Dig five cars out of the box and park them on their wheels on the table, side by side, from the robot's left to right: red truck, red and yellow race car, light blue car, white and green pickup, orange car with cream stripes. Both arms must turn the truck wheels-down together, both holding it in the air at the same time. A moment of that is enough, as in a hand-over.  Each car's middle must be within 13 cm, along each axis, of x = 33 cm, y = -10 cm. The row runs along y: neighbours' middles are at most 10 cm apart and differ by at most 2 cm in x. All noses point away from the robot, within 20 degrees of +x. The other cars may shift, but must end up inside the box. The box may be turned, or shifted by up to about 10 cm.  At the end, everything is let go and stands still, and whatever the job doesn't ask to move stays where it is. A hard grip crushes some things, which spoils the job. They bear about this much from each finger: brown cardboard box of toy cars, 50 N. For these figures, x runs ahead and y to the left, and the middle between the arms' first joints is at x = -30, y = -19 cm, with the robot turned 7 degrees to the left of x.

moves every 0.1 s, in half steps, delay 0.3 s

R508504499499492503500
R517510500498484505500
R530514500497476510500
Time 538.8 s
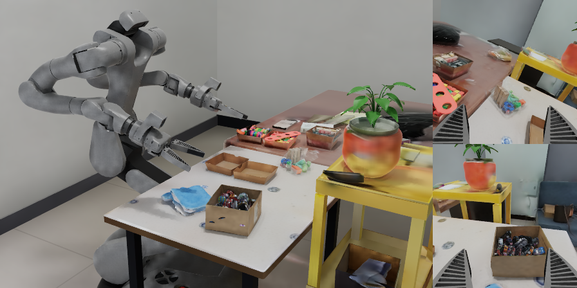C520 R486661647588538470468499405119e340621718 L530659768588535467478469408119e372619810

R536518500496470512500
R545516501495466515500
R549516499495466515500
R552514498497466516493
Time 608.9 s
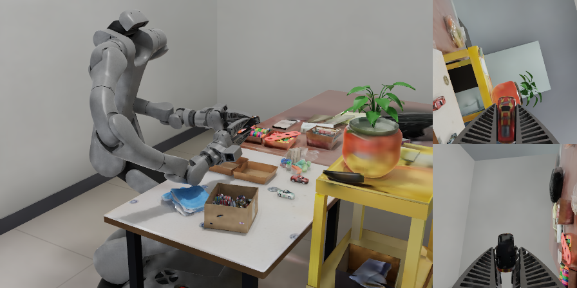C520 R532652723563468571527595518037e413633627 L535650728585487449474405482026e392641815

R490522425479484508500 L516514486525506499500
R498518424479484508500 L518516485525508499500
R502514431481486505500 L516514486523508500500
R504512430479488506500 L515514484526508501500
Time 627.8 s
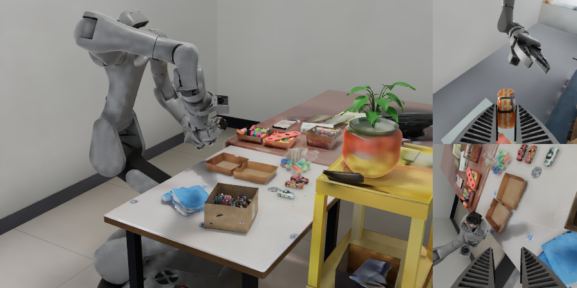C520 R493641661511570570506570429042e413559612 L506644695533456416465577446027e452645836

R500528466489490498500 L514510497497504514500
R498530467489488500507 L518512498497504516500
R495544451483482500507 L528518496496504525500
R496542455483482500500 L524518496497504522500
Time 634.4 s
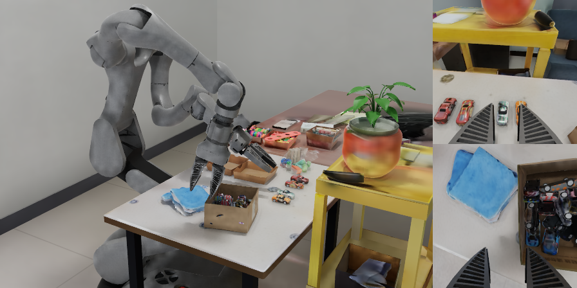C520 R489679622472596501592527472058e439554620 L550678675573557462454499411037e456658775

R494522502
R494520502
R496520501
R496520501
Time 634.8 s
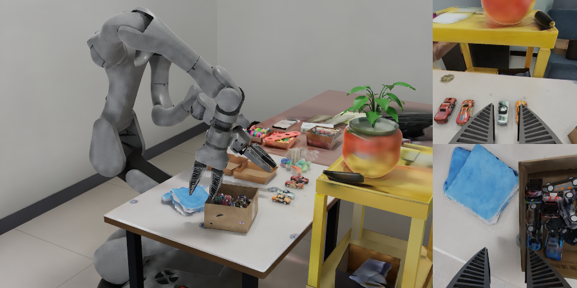C520 R488683622472596501592527472058e439555619 L550678675573557462454499411037e456658775

R496522501
R496520501
R496520501
R496520501e502524495
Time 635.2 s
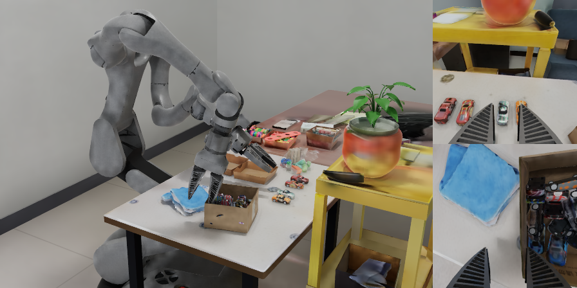C520 R487687622472596501592527472058e440557619 L550678675573557462454499411037e456658775

R496520501e502526493
R492522501
R494522502
R496522499
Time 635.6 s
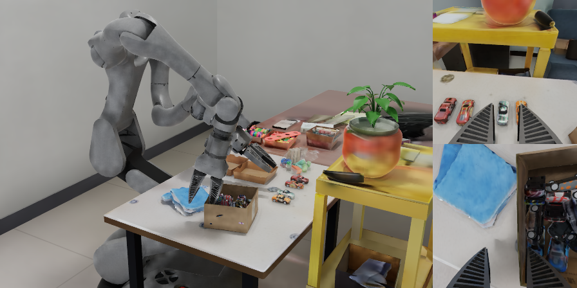C520 R487690623472596501592527471058e440560619 L550678675573557462454499411037e456658775

R497520499
R499520498
R499518498
R499514498
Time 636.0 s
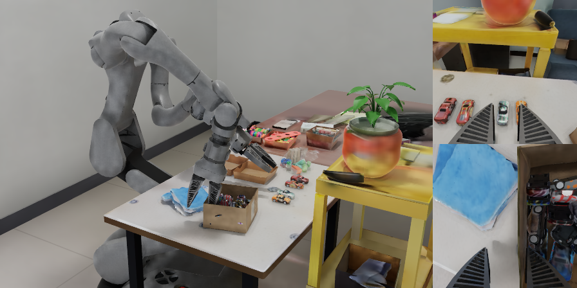C520 R486694623472596502592528471058e441563618 L550678675573557462454499411037e456658775

R501512497
R506508498
R509504497
R515502495
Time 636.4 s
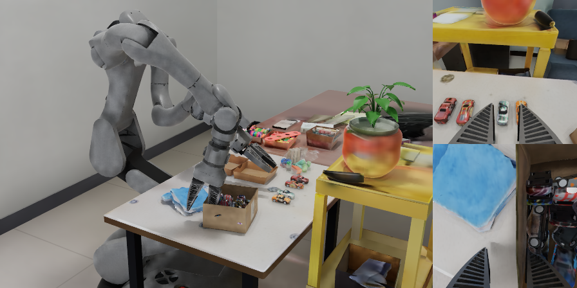C520 R486697623472596502592528471058e442564618 L550678675573557462454499411037e456658775

R518502496
R518502496
R518502496
R510494498500498500506
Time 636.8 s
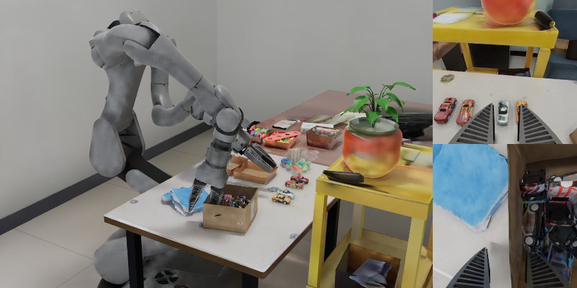C520 R488697622472596501592528471058e443565619 L550678675573557462454499411037e456658775

R503486501500498500506
R501488502500498500505
R498488501500500500508
R496488501499500503508
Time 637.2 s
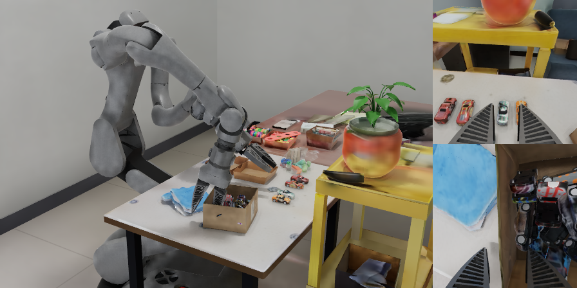C520 R490696622472596501592528471062e444566619 L550678675573557462454499411037e456658775

R503492497499500503519
R511496494498500501516
R514500497500500500523
R513504500502498499517
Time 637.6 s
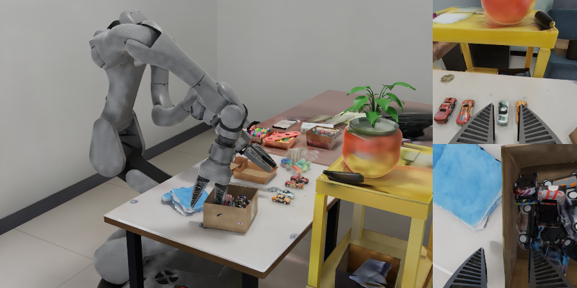C520 R490694621471596501592528471076e444565619 L550678675573557462454499411037e456658775

R511506500500498500510
R509506501500500500515
R511506500500500500514
R510508498500500500508
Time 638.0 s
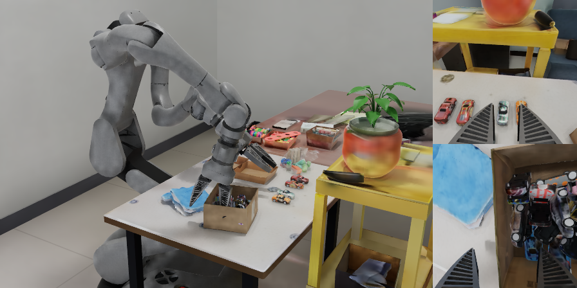C520 R493694620471596501592528472097e446566620 L550678675573557462454499411037e456658775

R507506502
R505504502
R503504503
R501502504
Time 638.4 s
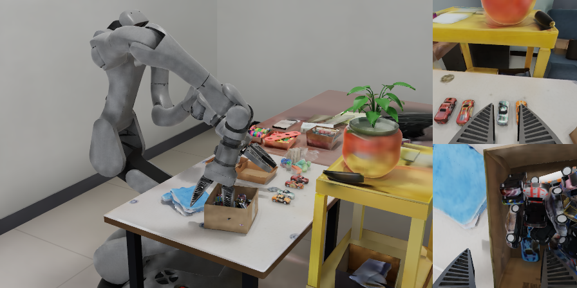C520 R494695620471596501592528471108e447567620 L550678675573557462454499411037e456658775

R501502504
R503502503
R503502503
hold
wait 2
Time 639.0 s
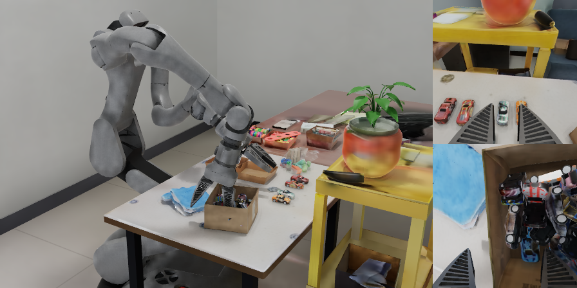C520 R495695620471596501592528471109e447567621 L550678675573557462454499411037e456658775

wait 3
R502478499
R504456499499498498500
R509434497499496496500
R507424491
R519444489495494493494
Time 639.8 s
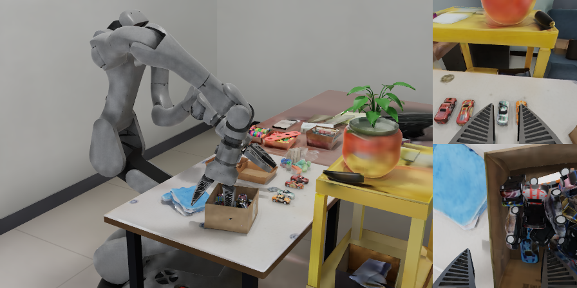C520 R496692621472596501592527472109e446565621 L550678675573557462454499411037e456658775

R525468487494490489494
R520482491497492491488
R514486493498494494488
R512490491499496496488e500482506
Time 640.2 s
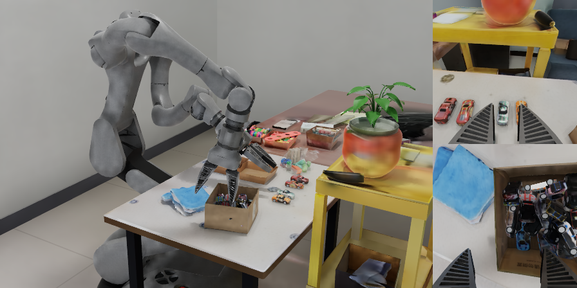C520 R500681620477597497595522476103e444559621 L550678675573557462454499411037e456658775

R510492492497496497488e500484506
R513490495496496495488
R509492497499496496488
R509492495499498496488
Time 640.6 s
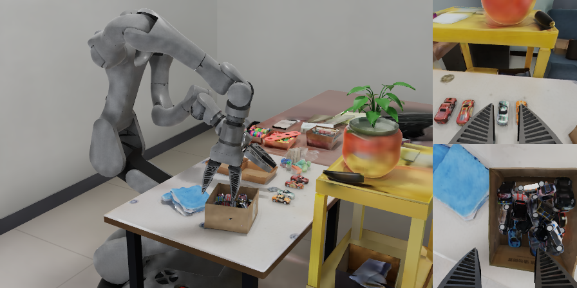C520 R503679618480598495596518479082e443556621 L550678675573557462454499411037e456658775

R511492494499498496488
R509492497499496496488
R504494499499498498488
R500498500500500500488
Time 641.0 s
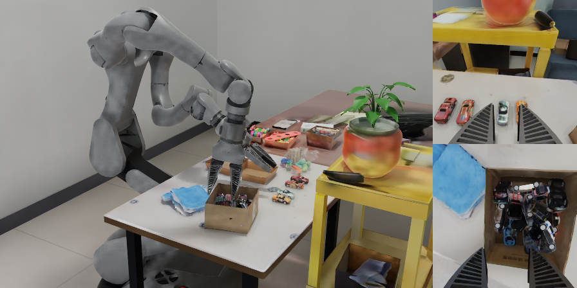C520 R505678618483598494597515481062e443555621 L550678675573557462454499411037e456658775

R499498498500500500489
R499498498500500500494
hold
hold
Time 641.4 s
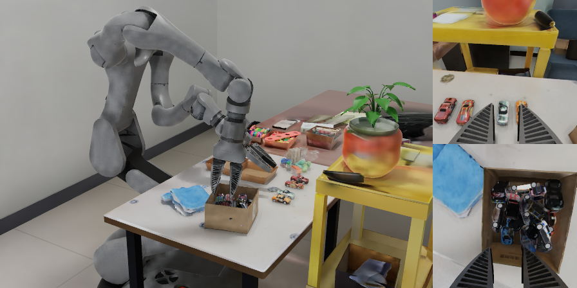C520 R506678618484599493597514482042e443555621 L550678675573557462454499411037e456658775

hold
R497506499498502501494
R497514497498504501494
R497522497498506501495
R497524499500506500500
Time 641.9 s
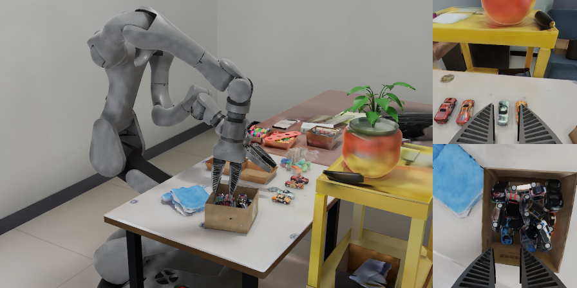C520 R506678617484599493597514482037e443555621 L550678675573557462454499411037e456658775

R497522499500506500500
R497522499500506500500
R498522501
R496522501
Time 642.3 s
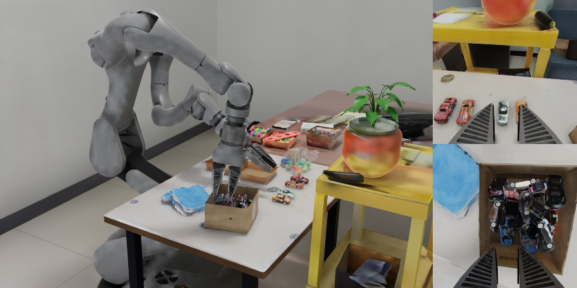C520 R505681617484598493597514479033e443557621 L550678675573557462454499411037e456658775

R496522501
R496522501
R496522501
R496522501
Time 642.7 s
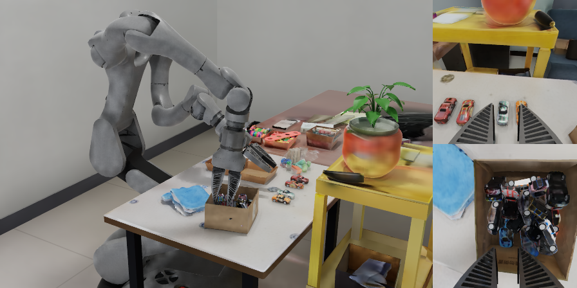C520 R505685617484598493597514478033e444558621 L550678675573557462454499411037e456658775

R496522501
R496522501
R496522501
R496522499e498520494
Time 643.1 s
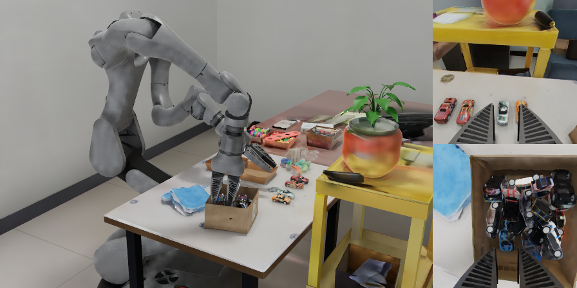C520 R504689617484598493596514478033e445561621 L550678675573557462454499411037e456658775

R497522499e498522494
R491524499
R493524498
R497522497
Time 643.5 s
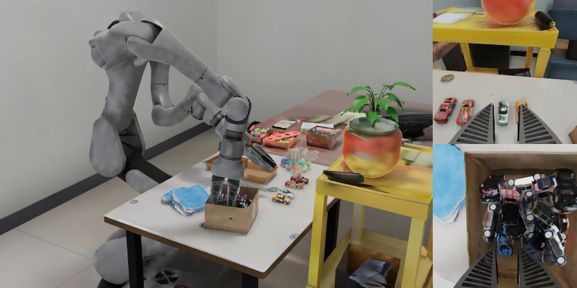C520 R504693617484599493596514478033e445563620 L550678675573557462454499411037e456658775

R497520497
R496518499
R496514499
R496514499
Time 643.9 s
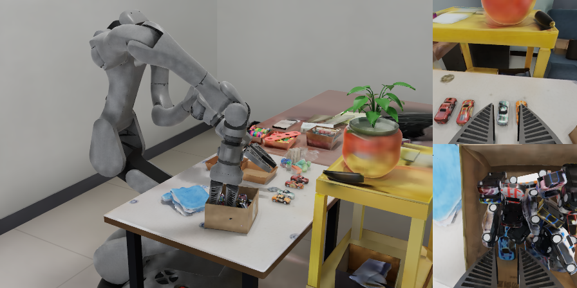C520 R503697617484599494596514477033e445566620 L550678675573557462454499411037e456658775

R496514499
R496514499
R496510499
R497506499500502500494
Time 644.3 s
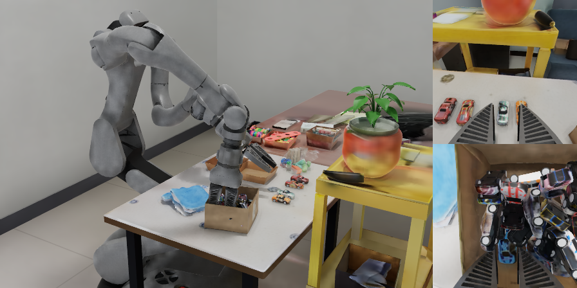C520 R503699617484599494596514477033e445567620 L550678675573557462454499411037e456658775

R499504498500500500494
R499504498498500501488
R499504498498500501488
R499502498500500500488
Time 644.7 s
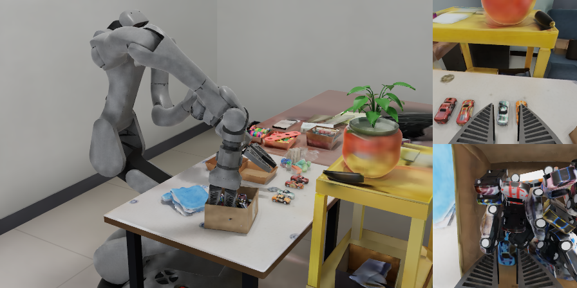C520 R502700617484599494596514477027e446567620 L550678675573557462454499411037e456658775

R499502498499500498494
R499502498499500498494
R500502500500502500494
R497502499500502500504
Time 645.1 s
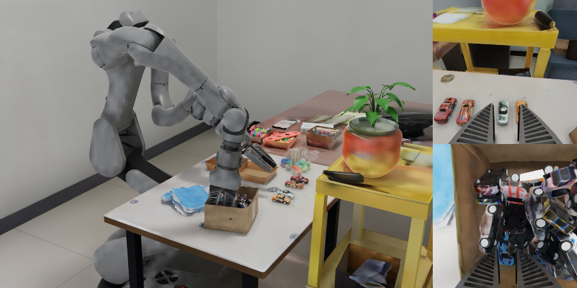C520 R502700617484599493596514477026e446567620 L550678675573557462454499411037e456658775

hold
hold
hold
R500498500 L511502519
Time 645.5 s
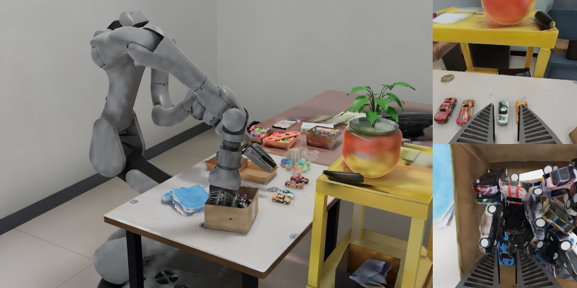C520 R502700617485599493596514477026e445567620 L550678675573557462454499411037e456658776

R500492500 L523502540
R504482499 L531506555
R506474500 L532510559
R508472499 L529510557501502502500
R511464500 L529514556
R511456502 L531516557
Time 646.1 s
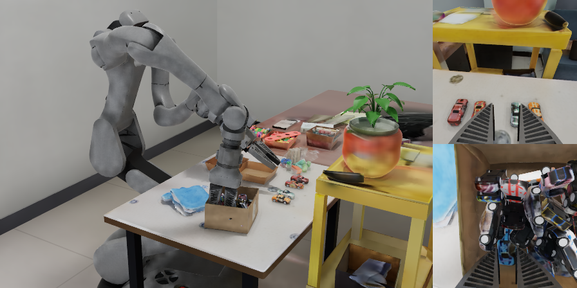C520 R503697617484599493596514477026e445566620 L557678685573557462454499411037e458659782

R514452503 L530518559
R511440507 L530518559498502501500
R510428509 L530518559
R509426507 L531516561
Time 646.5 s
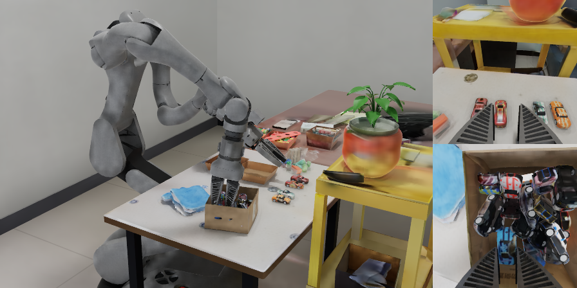C520 R504690616484598493596514476026e444562620 L564681697572557462454499411037e460659792

R523446522500492500500 L530512559e513488564
R536464540499486498500 L533510560e515484565
R540472545499482498500 L537508565500498500500
R541484549500484500500 L532502559
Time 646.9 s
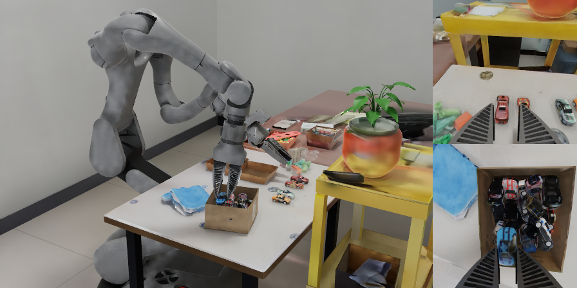C520 R507677618484598493597514478026e444556622 L570684709571558460453497412037e461658803

R547492553497484499500 L530494553
R547500558497484499500 L527492552501498502500
R528502537500490500500 L517494530
R528506535500492500500 L513488519e521484522
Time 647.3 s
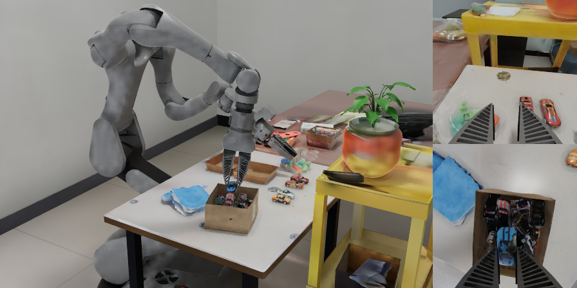C520 R516673628487599490599512490026e449554626 L577684722572557461454497411037e463655812

R539506548500488500500e541498536 L515480524501500502500e527480526
R547508559500484500500e546498545 L528472543
R529506534498490501500 L517484524
R529510538499490498500 L512484517503500501500
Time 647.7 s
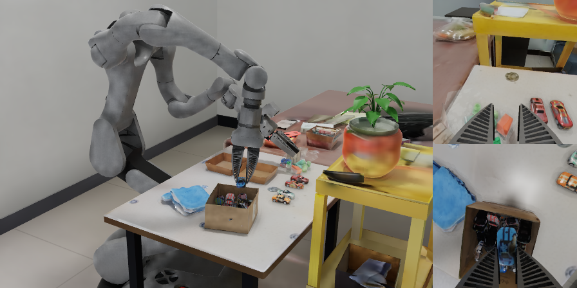C520 R524673636489599489599511497026e456555631 L580681728572558461455497411037e466653816

R541512549499488498500 L514478520
R550514556499484498500 L520470527501498502500e530478519
R529512534500490500500 L512482515e526476525
R527516533499488498500 L521474529504496499500
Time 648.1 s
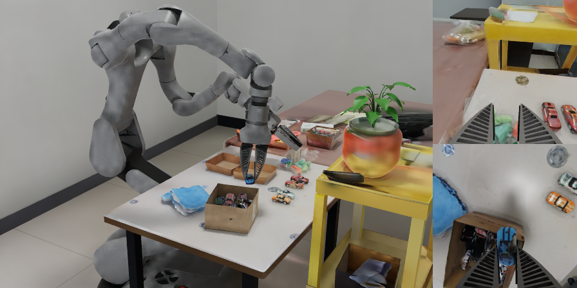C520 R532674645491599487599510505026e462556637 L584677734572559463455498410037e469650819

R541518543499482496500 L524462532503496501500
R550522554499478498500 L524454532503496503500e539480501
R529518534500486500500 L514470516e531476514
R527522533499484498500e522512530 L518478521
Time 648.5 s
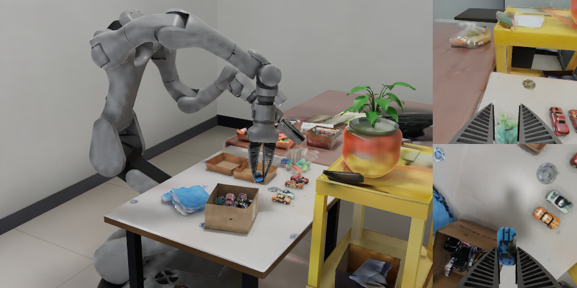C520 R539676652494599485599508515026e468559642 L587672739571561465457499410037e474647821

R542526540499476496500e524518536 L515478518
R540526545499474496500 L512478517503498501500
R538532541499470496500 L506488506e518476519
R544534544499466496500 L505496502
